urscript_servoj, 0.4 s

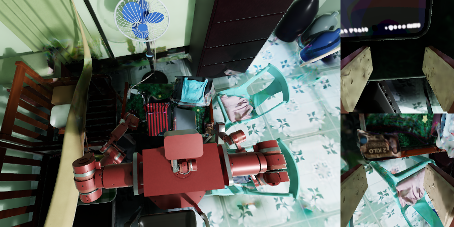R joints 88 -71 -104 -118 6 85 -64, 282 -317 212, 48 -4 -88, 87 -8 48, 51. L joints 54 89 -37 -37 -26 70 -16, 407 368 19, -3 15 -99, -31 -94 -13, 44. Camera -35 42 1453, 36 -2 -93, -9 -100 -1
servoj([1.5428, -1.2429, -1.8179, -2.0587, 0.1080, 1.4801, -1.1186]) # right
rq_move(80) # right
servoj([0.9470, 1.5477, -0.6420, -0.6494, -0.4494, 1.2160, -0.2799]) # left
rq_move(104) # left

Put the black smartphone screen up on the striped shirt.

rq_move(82) # right
servoj([0.9564, 1.5193, -0.6435, -0.7314, -0.4441, 1.2587, -0.2344]) # left
rq_move(110) # left
